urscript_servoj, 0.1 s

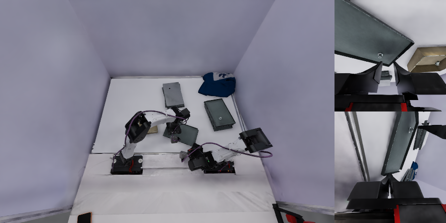R joints 104 68 12 -20 53 -7, 103 -153 27, 73 36 -59, 60 7 79, 0. L joints -58 116 87 -65 -1 112, 233 3 54, -1 6 -100, -17 98 6, 37. Camera -167 40 969, 50 -1 -87, -1 -100 0
servoj([1.8224, 1.1799, 0.2124, -0.3412, 0.9259, -0.1233]) # right
rq_move(255) # right
servoj([-1.0115, 2.0220, 1.5206, -1.1271, -0.0225, 1.9577]) # left
rq_move(150) # left

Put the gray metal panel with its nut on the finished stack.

servoj([1.7721, 1.0986, 0.2882, -0.4160, 0.9298, -0.1777]) # right
servoj([-0.9379, 1.8490, 1.3905, -1.1565, -0.0217, 1.8782]) # left
rq_move(148) # left
